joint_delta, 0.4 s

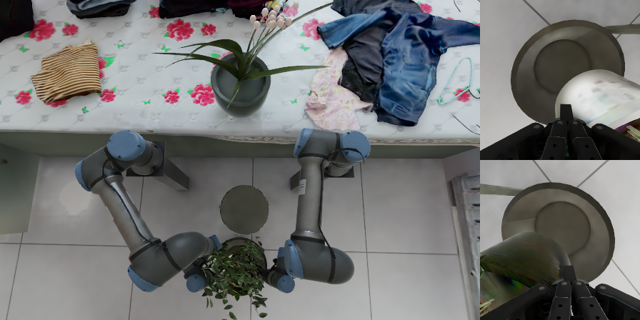R joints 81 -175 -87 -5 73 210, -545 -120 -431, 1 30 -95, -64 -73 -24, 0. L joints -234 -177 -85 2 104 -183, -543 114 -430, 1 -29 -96, 63 -74 23, 0. Camera -276 8 1126, 24 -1 -97, 0 -100 1

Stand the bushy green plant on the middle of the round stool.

R499539466500494501500 L503539468503505500499
